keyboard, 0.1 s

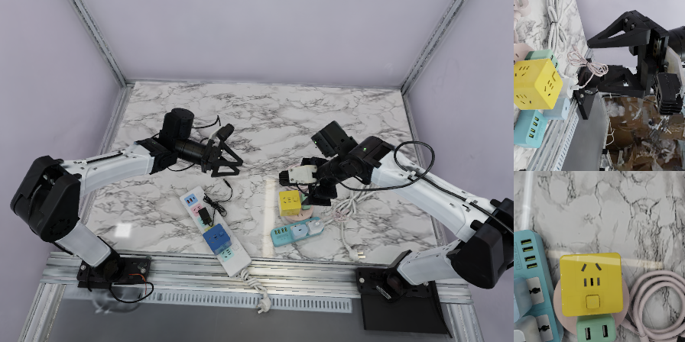R 123 708 321, -45 89 6, -6 -9 99, 81. L -61 668 369, 94 22 -25, 18 -97 -18, 81. Camera 872, -1 88 47, 100 1 0

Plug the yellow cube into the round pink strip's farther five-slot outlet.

esc
